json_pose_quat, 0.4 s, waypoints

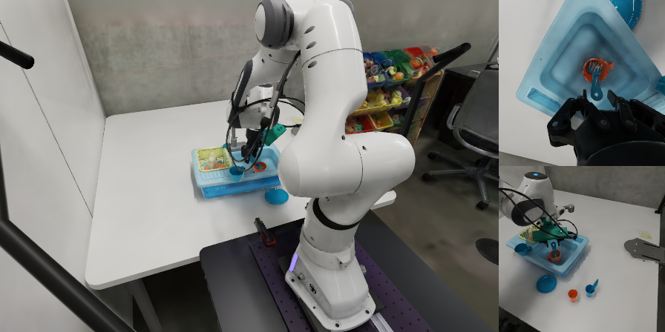R 597 -41 104, 11 9 -99, -58 82 1, 54. Camera -328 317 796, 75 -29 -59, -36 -93 0
{"arm": {"position": [0.597, -0.041, 0.104], "rotation": [0.067, -0.302, 0.950, 0.028], "gripper": 0.054}}

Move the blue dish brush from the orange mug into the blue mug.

{"arm": {"position": [0.596, -0.043, 0.101], "rotation": [0.060, -0.300, 0.952, 0.019], "gripper": 0.044}}
